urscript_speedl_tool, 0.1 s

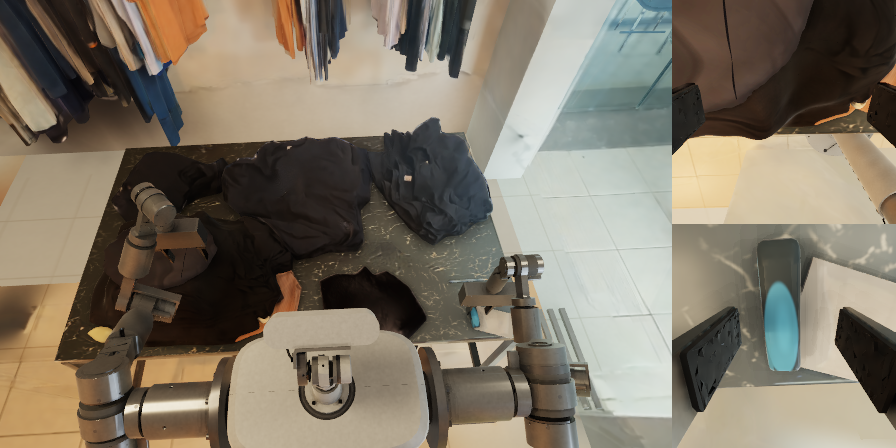R 457 1335 548, 1 100 0, 100 -1 0, 55. L -464 1076 620, 2 100 3, 100 -2 5, 94. Camera 1387, -2 83 56, 100 2 0

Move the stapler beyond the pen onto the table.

speedl(in_tool([-0.006, -0.007, 0.094, 0.02, -0.01, -0.15]), a=5) # right
rq_move(109) # right
speedl(in_tool([0.000, 0.000, 0.000, 0.00, 0.00, 0.00]), a=5) # left
rq_move(1) # left
